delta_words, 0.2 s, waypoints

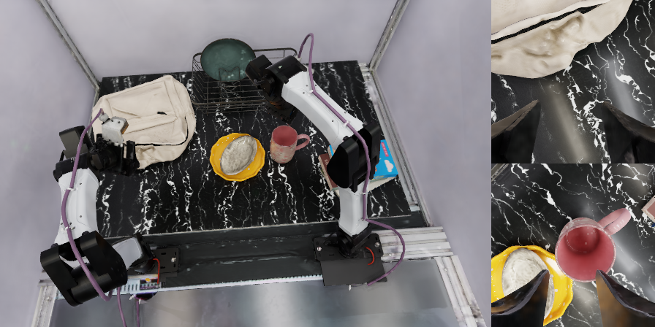R 99 728 557, 32 84 43, 80 0 -60, 45. L -379 786 442, 20 71 68, 96 0 -28, 59. Camera 932, -2 88 48, 100 2 0

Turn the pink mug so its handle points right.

done
